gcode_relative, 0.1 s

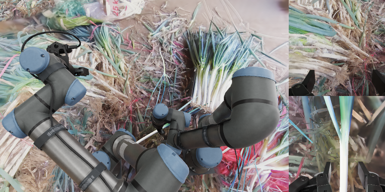R 219 -53 164, 0 0 -100, -92 -40 0, 45. L 377 334 608, 47 1 -88, 1 -100 -1, 87. Camera -100 44 1232, 47 -3 -88, -9 -100 -1

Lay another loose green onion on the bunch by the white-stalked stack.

T1 G91 G1 X0.0 Y-0.5 Z-9.1 A0.0 B0.0 C0.0 S44.1
